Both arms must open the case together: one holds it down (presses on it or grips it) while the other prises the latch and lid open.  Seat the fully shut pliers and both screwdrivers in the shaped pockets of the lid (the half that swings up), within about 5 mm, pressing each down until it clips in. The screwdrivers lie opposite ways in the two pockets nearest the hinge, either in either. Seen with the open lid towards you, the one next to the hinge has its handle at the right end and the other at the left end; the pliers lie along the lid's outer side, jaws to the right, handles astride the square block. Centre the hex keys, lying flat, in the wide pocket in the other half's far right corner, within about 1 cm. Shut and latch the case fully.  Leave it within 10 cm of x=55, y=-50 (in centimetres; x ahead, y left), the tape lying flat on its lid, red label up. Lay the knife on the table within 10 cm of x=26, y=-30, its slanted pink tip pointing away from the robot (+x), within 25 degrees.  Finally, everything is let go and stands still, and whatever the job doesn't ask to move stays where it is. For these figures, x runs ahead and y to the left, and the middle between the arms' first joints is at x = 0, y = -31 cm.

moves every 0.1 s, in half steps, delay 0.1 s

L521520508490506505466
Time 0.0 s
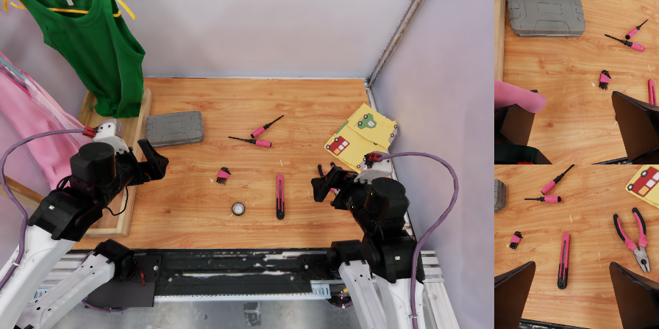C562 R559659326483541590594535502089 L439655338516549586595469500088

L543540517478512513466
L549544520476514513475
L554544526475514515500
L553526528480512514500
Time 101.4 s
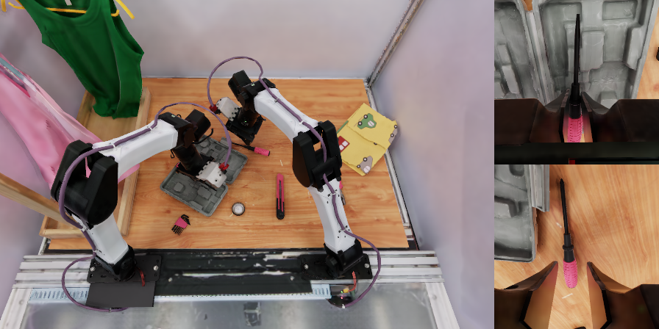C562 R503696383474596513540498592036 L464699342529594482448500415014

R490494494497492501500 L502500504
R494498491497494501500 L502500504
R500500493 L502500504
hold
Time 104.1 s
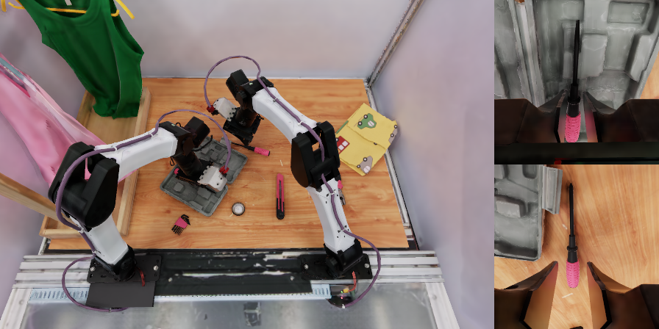C562 R501695383473596511535500594036 L463704341528595487455501411020

L502432501
L498454496
L478480498493500503500
L463492508492502502500
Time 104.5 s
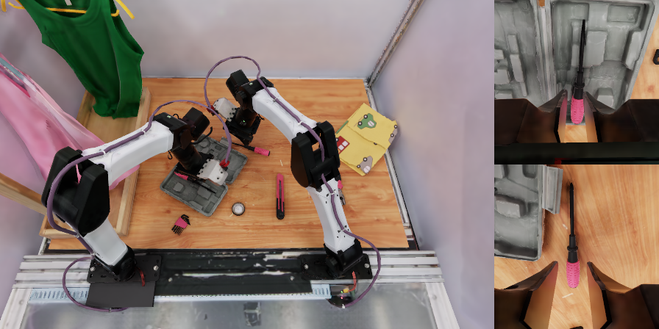C562 R502695382473596510535500594036 L464695342530595489455503411020

L453490520494506499500
L446490531497508498500
L463506522498510496491
L484526511497510498491
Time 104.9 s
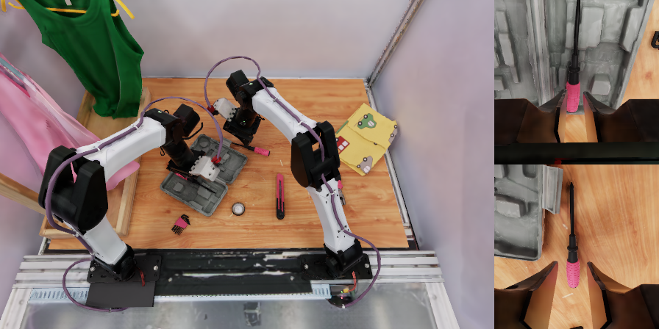C562 R502695382473596510535500594036 L457695345529595488457502410019

L499544502495510497494
L502554497494508499500
L501556498494508499500
L499548497491506499500
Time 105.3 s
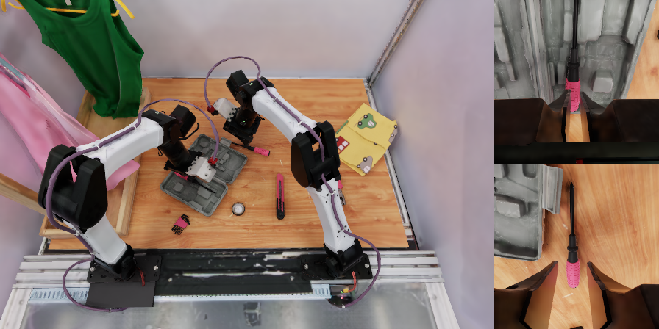C562 R502695382473596510535500594036 L456697345529595488455502411011

L499540495491506499500
L496536491490506501500
L494536487489504503500
L492536486488504504500
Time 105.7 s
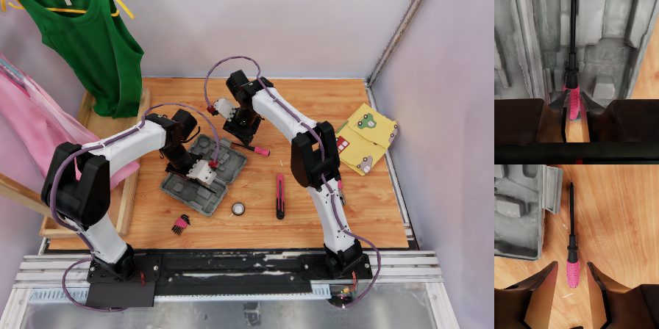C562 R502695382473596510535500594036 L456701345528595487454501411011

L491536488488504504500
L491534488488504504500
L491532488488504504500
L491532488488504504500
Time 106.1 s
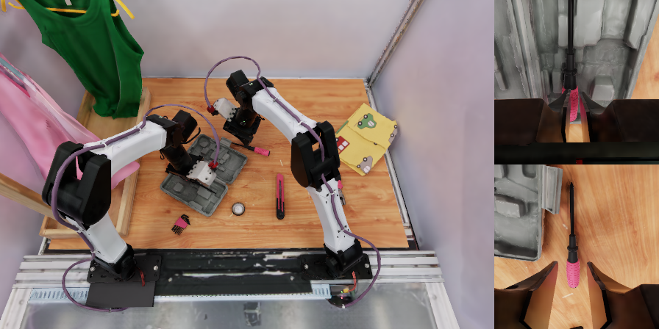C562 R502695382473596510535500594036 L456702344528595486454500411011

L491532488489504503500
L491532488488504504500
L491530488489504503500
L491528488489504503500
L493522489492504502500
L493522489492502502500
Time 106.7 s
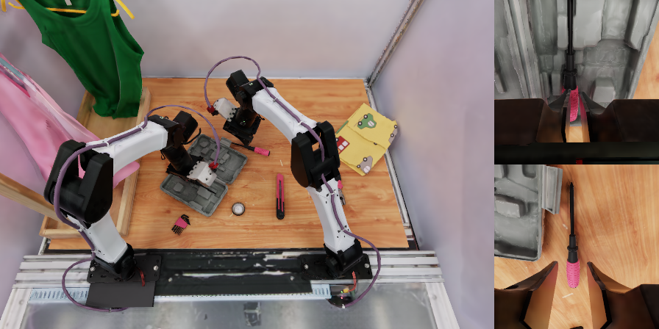C562 R502695382473596510535500594036 L456703344527595485454499411011

L493522489492502502500
L493522489492502502500
R504520505 L496502491496502502500
R510538511 L501484494501500503500
R511550513 L500454496
